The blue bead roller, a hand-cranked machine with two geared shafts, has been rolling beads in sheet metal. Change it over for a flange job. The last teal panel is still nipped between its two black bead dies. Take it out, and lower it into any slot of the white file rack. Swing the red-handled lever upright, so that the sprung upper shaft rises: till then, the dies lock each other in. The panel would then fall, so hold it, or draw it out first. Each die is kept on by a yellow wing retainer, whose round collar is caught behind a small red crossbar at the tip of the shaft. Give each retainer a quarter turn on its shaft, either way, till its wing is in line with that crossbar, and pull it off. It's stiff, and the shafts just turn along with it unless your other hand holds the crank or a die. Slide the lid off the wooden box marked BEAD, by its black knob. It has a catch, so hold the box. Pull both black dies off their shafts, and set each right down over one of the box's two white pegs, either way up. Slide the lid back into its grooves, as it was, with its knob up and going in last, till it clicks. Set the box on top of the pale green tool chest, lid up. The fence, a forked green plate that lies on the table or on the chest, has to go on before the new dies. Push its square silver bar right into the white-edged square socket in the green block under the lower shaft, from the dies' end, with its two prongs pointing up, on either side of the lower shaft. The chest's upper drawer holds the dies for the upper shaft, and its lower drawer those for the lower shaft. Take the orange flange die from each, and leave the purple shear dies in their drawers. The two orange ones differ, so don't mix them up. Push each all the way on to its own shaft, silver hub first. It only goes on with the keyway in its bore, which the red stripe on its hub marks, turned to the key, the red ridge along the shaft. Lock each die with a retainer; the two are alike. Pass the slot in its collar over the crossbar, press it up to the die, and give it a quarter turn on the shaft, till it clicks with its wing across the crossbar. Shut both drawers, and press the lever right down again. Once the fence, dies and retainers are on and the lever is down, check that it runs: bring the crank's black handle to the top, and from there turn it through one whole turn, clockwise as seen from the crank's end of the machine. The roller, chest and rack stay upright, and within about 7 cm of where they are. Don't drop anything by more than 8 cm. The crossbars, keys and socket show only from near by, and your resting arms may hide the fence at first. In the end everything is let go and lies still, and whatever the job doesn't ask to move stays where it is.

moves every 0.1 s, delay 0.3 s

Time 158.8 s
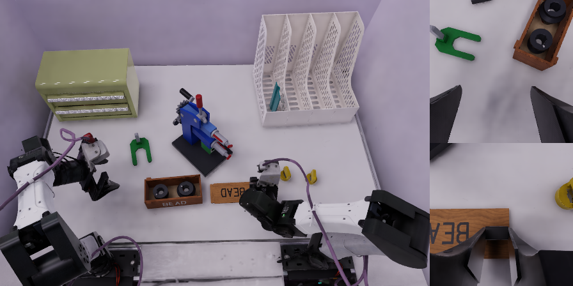C559 R541732343495553585600501505028 L434705343572552545553501415087

hold
hold
R498499500
R498498500500500502490
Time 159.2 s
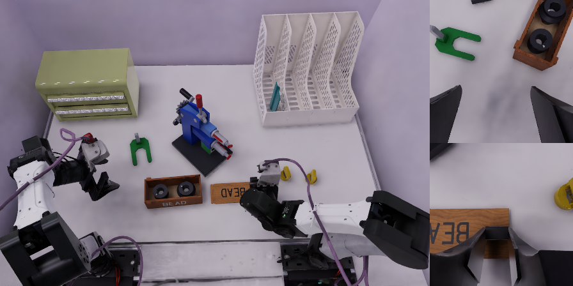C559 R541732343495552585600500506028 L434705343572552545553501415087

R496490501502500505490
R494482502504500509490
R492472504506500513490
R492468504507500515490
R495471504504500510490
R498475504502499504490
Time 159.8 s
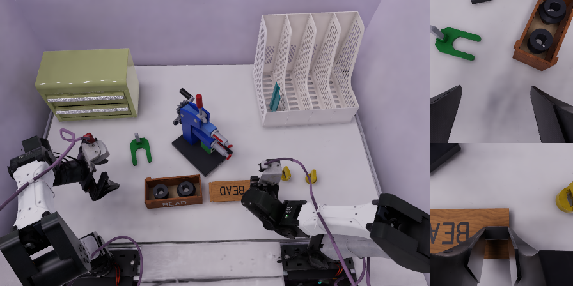C559 R540729344492550586600506506028 L434705343572552545553501415087

R505486504496497491490
R507489506491495483490
R506493505491495483490
R505499501492496485490
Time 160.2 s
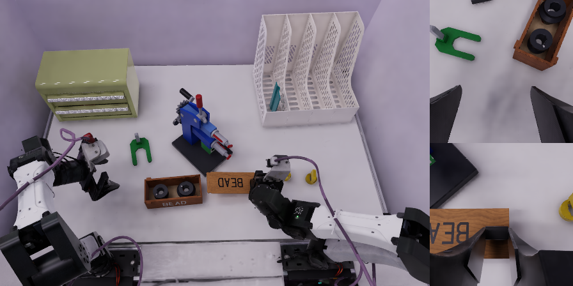C559 R539720345487543589598517507028 L434705343572552545553501415087

R503506496493496489490
R502506496495497493490
R499501499497498497490
R497497501
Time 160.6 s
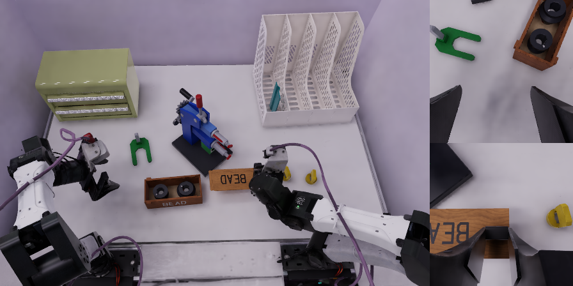C559 R541717347490550586600505508028 L434705343572552545553501415087

R497496501
R497496501
R498498501
hold
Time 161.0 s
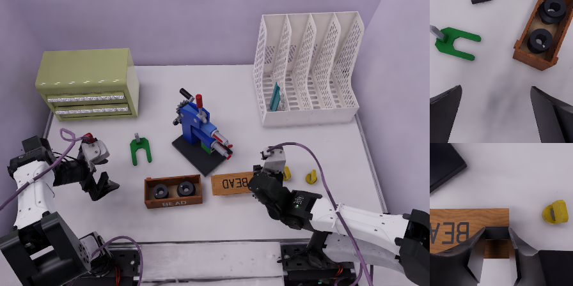C559 R542718346491553585599501510028 L434705343572552545553501415087

hold
hold
hold
hold
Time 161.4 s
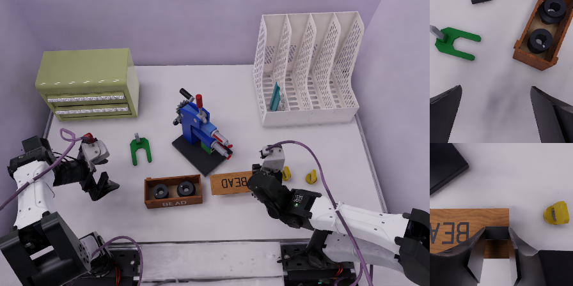C559 R541718347491553584599501511028 L434705343572552545553501415087

L521500498503507498500
L541501496507513496500
L564501494511519494500
L575499493514521492500
L578495498516521490500
L577494502516521489500
